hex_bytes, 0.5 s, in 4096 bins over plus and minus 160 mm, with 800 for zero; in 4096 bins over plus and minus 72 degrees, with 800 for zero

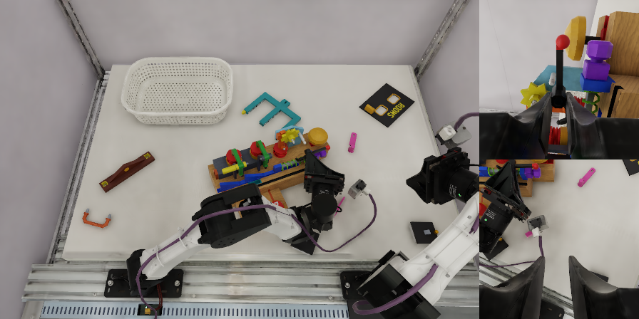R 378 683 351, -34 57 75, 92 3 39, 29. L 192 840 495, 16 -4 99, 8 100 3, 16. Camera 958, -1 86 50, 100 1 0

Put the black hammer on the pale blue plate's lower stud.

8067F7800805806802AC27EA7FA8118007F87FFFFF
